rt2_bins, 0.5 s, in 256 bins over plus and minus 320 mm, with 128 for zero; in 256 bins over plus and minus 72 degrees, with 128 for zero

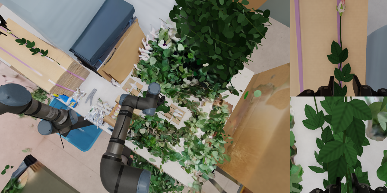R 603 -220 128, -10 -1 -100, -99 8 10, 21. L 435 748 433, 0 3 -100, 100 -2 0, 34. Camera 485 -245 1186, 10 6 -99, 54 -84 0

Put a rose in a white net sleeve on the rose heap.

0 128 128 128 128 128 128 194 128 128 128 128 128 128 155
